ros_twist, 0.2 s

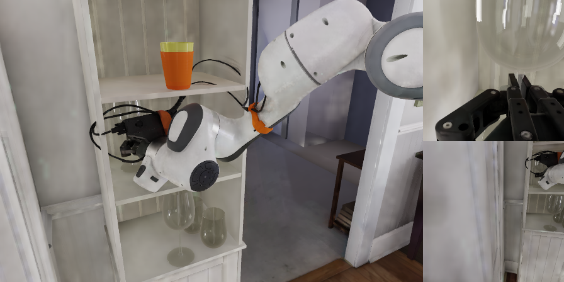R 767 208 337, 100 -4 -6, -3 -100 3, 8. Camera 23 559 631, 70 -62 -35, -66 -75 0

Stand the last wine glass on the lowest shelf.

twist: {linear: {x: -0.134, y: 0.047, z: 0.001}, angular: {x: 0.02, y: 0.02, z: -0.04}}
gripper: {position: 0.001}
